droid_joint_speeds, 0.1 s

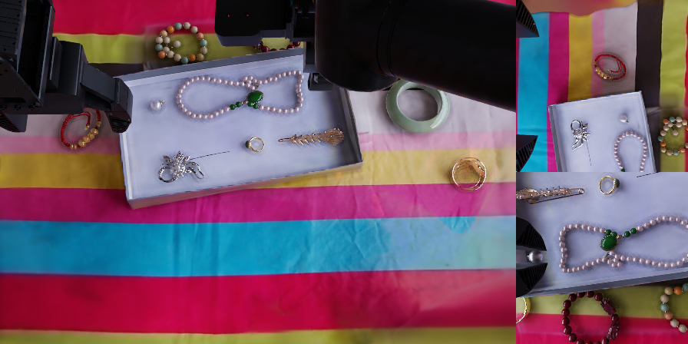R joints -93 -11 115 -68 -40 48 45, 566 -69 49, 12 1 -99, 99 0 12, 13. L joints -103 48 -109 -91 170 48 71, 446 210 156, 0 0 -100, -2 -100 0, 94. Camera 145 7 851, 34 0 -94, -1 -100 -1

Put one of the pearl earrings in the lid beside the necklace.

[0.22, -0.05, -0.27, 0.05, 0.33, 0.04, 0.07, 0.94, 0.00, 0.00, 0.00, 0.00, 0.00, 0.00, 0.00, 0.00]
